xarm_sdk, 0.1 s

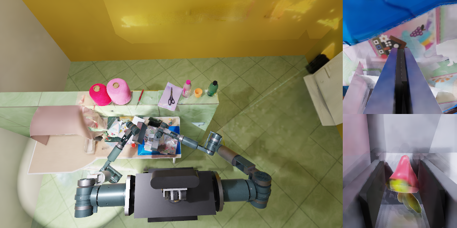R 356 131 26, 5 19 -98, 97 -24 0, 27. L 396 202 42, -6 -25 -97, 97 -25 0, 0. Camera 23 12 1379, 39 -2 -92, -4 -100 0
right.set_servo_cartesian([355.6, 130.5, 26.0, 179.9, -11.2, 76.0])
right.set_gripper_position(289)
left.set_servo_cartesian([395.6, 202.4, 41.9, 179.7, 14.6, 75.6])
left.set_gripper_position(0)

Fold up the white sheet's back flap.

right.set_servo_cartesian([355.7, 127.4, 23.0, 180.1, -10.9, 76.2])
right.set_gripper_position(275)
left.set_servo_cartesian([393.4, 195.8, 29.7, 179.9, 14.5, 75.5])
